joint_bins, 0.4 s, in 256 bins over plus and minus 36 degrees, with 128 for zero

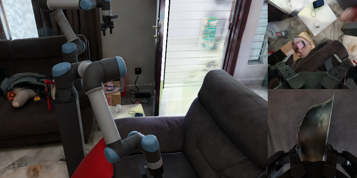R joints -243 -19 72 -155 -84 116, 497 -879 523, 19 -13 -97, 0 99 -14, 51. L joints -204 -116 115 -90 -90 17, 336 245 1064, 1 -1 -100, -65 -76 0, 85. Camera 238 -1575 1467, 15 88 -46, 98 -17 0

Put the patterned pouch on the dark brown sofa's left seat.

128 132 125 127 128 130 215 128 128 128 128 128 128 255
